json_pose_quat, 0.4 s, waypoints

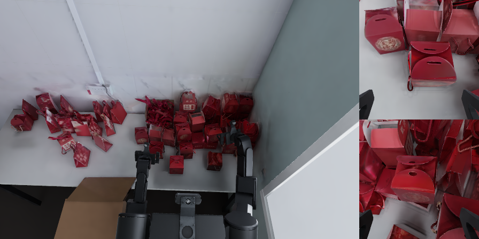R 578 -243 254, 64 39 -66, 39 -91 -16, 99. L 475 224 168, 76 -3 -65, -4 -100 0, 99. Camera -113 43 1385, 57 0 -82, 3 -100 2
{"right": {"position": [0.578, -0.243, 0.254], "rotation": [0.153, -0.898, -0.150, -0.383], "gripper": 0.099}, "left": {"position": [0.475, 0.224, 0.168], "rotation": [0.010, 0.908, -0.018, 0.418], "gripper": 0.099}}

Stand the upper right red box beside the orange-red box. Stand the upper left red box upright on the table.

{"right": {"position": [0.610, -0.215, 0.223], "rotation": [0.129, -0.935, -0.151, -0.295], "gripper": 0.100}, "left": {"position": [0.511, 0.106, 0.215], "rotation": [0.023, 0.904, 0.007, 0.426], "gripper": 0.100}}
